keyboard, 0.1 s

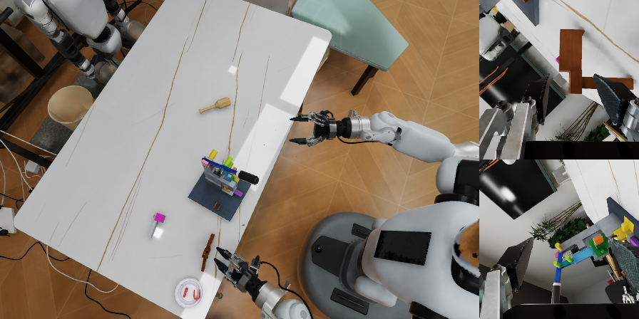R 174 942 415, -100 5 -2, 5 85 -52, 85. L -72 1034 12, -74 35 58, -20 71 -68, 52. Camera 1100, 0 95 31, 100 0 0

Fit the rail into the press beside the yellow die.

L> a6 f4 w5
